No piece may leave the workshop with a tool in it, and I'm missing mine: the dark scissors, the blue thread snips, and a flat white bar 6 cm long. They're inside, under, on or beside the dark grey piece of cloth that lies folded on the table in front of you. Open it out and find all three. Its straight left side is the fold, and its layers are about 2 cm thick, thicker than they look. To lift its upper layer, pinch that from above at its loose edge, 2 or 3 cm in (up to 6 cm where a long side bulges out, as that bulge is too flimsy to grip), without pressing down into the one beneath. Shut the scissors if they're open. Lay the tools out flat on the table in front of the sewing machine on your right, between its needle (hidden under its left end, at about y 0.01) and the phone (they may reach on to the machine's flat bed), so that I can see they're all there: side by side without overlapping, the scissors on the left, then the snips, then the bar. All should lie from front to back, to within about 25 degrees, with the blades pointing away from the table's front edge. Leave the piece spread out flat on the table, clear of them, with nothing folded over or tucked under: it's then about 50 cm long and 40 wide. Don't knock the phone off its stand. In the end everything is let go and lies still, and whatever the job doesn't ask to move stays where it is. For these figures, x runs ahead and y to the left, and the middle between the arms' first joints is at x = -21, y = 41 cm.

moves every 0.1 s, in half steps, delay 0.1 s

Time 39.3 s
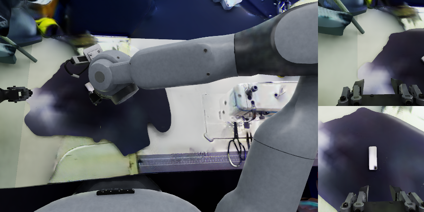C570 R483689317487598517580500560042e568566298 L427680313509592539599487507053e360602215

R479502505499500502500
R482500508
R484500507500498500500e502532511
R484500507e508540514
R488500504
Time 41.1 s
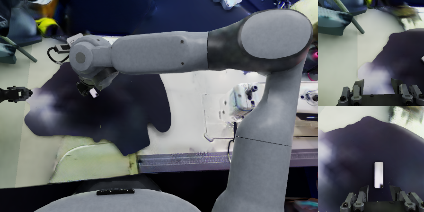C570 R474695325491599512579500562042e562581305 L427680313509592539599487507053e360602215

R485552518
R493544506
R497536501
R497520501500502500460e503530503
R500508500500502500460e506522502
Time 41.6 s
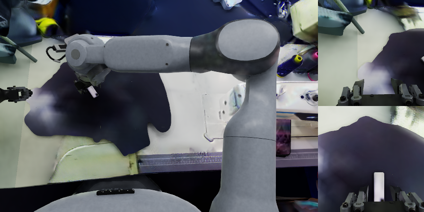C570 R471705329492599510579500561036e558592308 L427680313509592539599487507053e360602215

R498500499499500502470
R500498500500500500483
R499500497500500500483
R499500497500500500483
R498482499
R499464497
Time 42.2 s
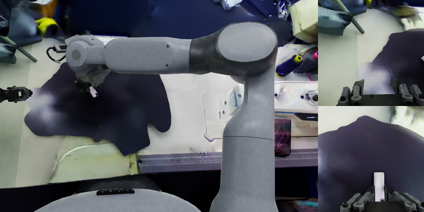C570 R471705329492599510579500561018e559594308 L427680313509592539599487507053e360602215

R499438502
R501424503e517468494
R499450504e514484497
R498484499
R501500496
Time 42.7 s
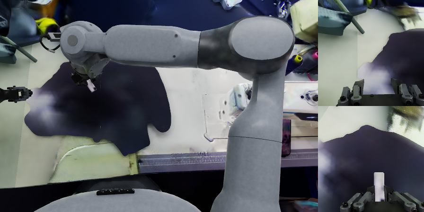C570 R471693329492599510579500561018e561589307 L427680313509592539599487507053e360602215

hold
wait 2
R528500487500502500490
R554502476500506500490
R567502472500508500490
R564502469500506500490
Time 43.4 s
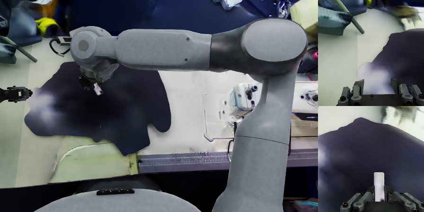C570 R476693327492599510581500559018e566588306 L427680313509592539599487507053e360602215

R563500471500506500490
R563500471500506500490
R563500471500506500490
R565502471500506500490
R565502471501506498490
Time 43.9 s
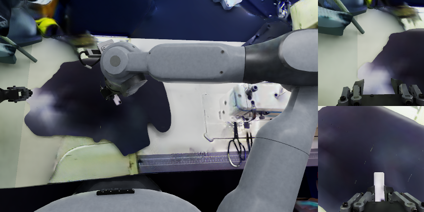C570 R492693319492599510584501553018e582587301 L427680313509592539599487507053e360602215

R563500471501506498490
R561500470500506500490
R565500471500506500490
R565502471500506500490
R562500473502506501490
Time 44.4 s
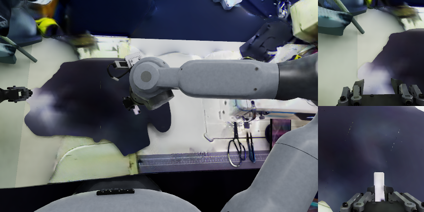C570 R511694311494599510588501548018e599586292 L427680313509592539599487507053e360602215

R563500471502506501490
R563500471500508500490e553486452
R563502471500508500490e549484450
R562500473500506500490
R561502470500506500490
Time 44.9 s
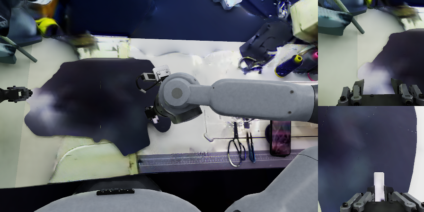C570 R527694304494599511591501542018e614585280 L427680313509592539599487507053e360602215

R560500472500506500490
R564500469500506500490
R563500471500508500490
R561502470500508500490e544502420
R562500473500506500490e541504415
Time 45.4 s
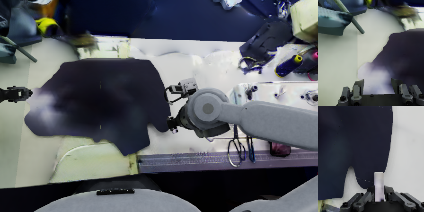C570 R544694297495599512593501536018e628589261 L427680313509592539599487507053e360602215

R563500471500506500490
R560502472500508500490
R560502472500508500490
R561500476502508501490
R561502476501508503490
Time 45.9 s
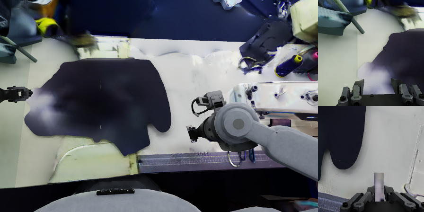C570 R561695290497599512595500530018e637594237 L427680313509592539599487507053e360602215

R563500477501506503490e482362442
R587502476499508502490e462312444
R612502471500514500490e444298433
R629500471501520498490e434312432
R630500475501520498490e433348442
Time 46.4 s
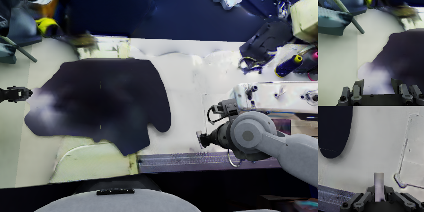C570 R567696286495599512595502530018e634577230 L427680313509592539599487507053e360602215

R606502481500516496490
R580506486499510497490
R576506493501508498490e461444506
R579506496501510498490e459444518
R581508491499508497490
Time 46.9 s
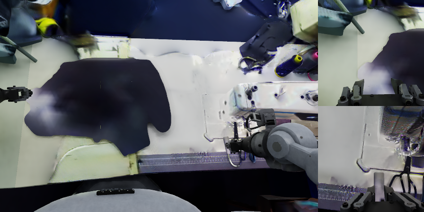C570 R593697281496599513598501518018e621551222 L427680313509592539599487507053e360602215

R578508494501508498490
R577506495501508498490e482480512
R577504495501508498490e482480519
R580508492499508497490
R578508494499508497490
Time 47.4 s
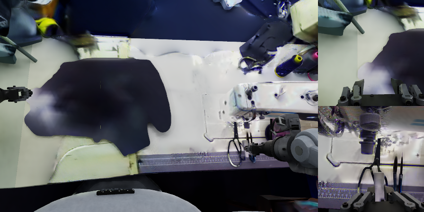C570 R609698279497599513599501513018e616545224 L427680313509592539599487507053e360602215

R574516503501508498490
R568524507501506498490
R556536515e524530526
R545542522e527538530
R526538516
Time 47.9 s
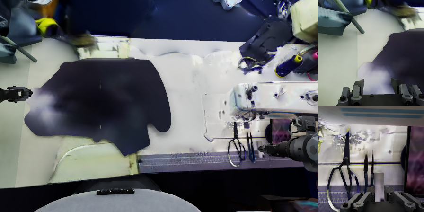C570 R626704280499599513600500507018e620549227 L427680313509592539599487507053e360602215

R513530510
R507516505500500500514
R506504502500500500512
R506498502500500500509
hold
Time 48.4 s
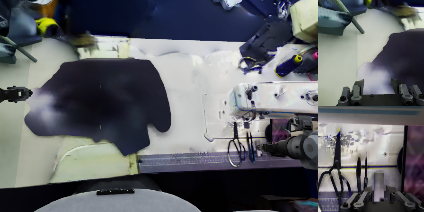C570 R629710282498599512600501507027e623555230 L427680313509592539599487507053e360602215

R504500501
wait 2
R501478496
R500456494
R494434489
R488422482
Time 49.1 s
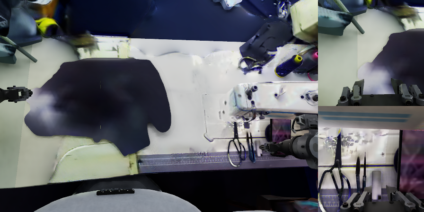C570 R630704281499599512600500507028e619549228 L427680313509592539599487507053e360602215

R481414482500500500515
R476414484502500501515e423428479
R471414487502500501527e416432478
R473412487500500500519
R481450493500500500512
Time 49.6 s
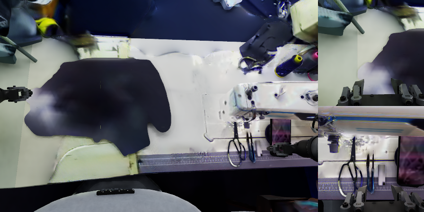C570 R625681277499599512600500507052e603533223 L427680313509592539599487507053e360602215

R494486500
R494502500
R496500500
R496500500
R496500500
hold
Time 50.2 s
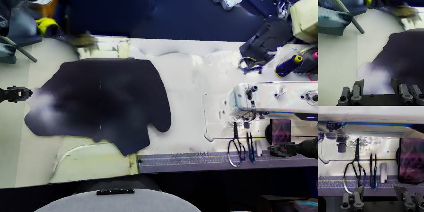C570 R624677277499599512600500507059e597529220 L427680313509592539599487507053e360602215

hold
hold
hold
hold
hold
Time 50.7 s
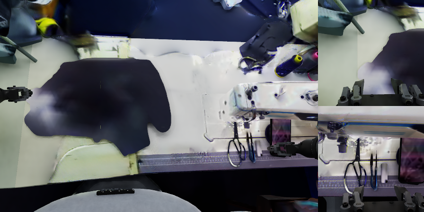C570 R623677277499599513600500507059e597529220 L427680313509592539599487507053e360602215

hold
hold
hold
hold
hold
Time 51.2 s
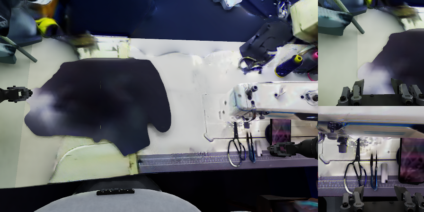C570 R623677277499599513600500507059e597529220 L427680313509592539599487507053e360602215

hold
hold
hold
hold
hold
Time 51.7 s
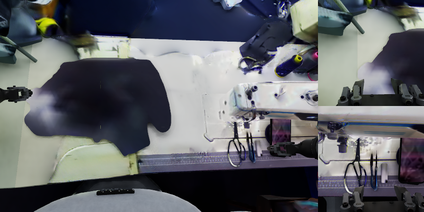C570 R623677277499599513600500507059e597529220 L427680313509592539599487507053e360602215

done
